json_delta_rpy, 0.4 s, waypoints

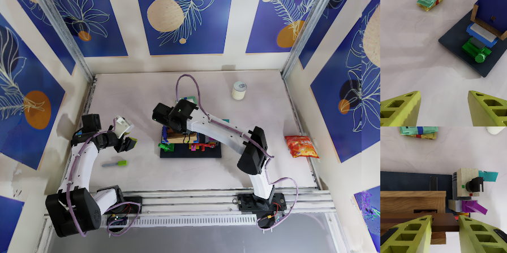R 278 -20 201, 50 -23 -84, -4 -97 24, 26. L 261 249 143, 47 -55 -70, -75 -66 1, 50. Camera -169 -15 949, 51 1 -86, -2 -100 -2

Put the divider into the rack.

{"right": {"position": {"x": 0.0, "y": 0.0, "z": 4.0}, "rotation": {"roll": 0.3, "pitch": 0.5, "yaw": -0.2}, "grip": 0.00}, "left": {"position": {"x": 0.0, "y": -0.3, "z": -0.2}, "rotation": {"roll": -0.1, "pitch": -0.3, "yaw": -0.6}, "grip": 0.55}}
